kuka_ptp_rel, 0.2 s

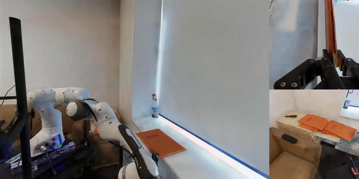R joints -79 84 -17 -58 102 80 -52, 294 -659 42, 99 11 -1, 1 0 100, 17. Camera -348 -858 546, 86 50 -11, 51 -86 3

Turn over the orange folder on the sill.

PTP_REL {A1 1.11, A2 -7.88, A3 -0.84, A4 -7.95, A5 -1.20, A6 1.45, A7 0.63}
GRIP(0.1)
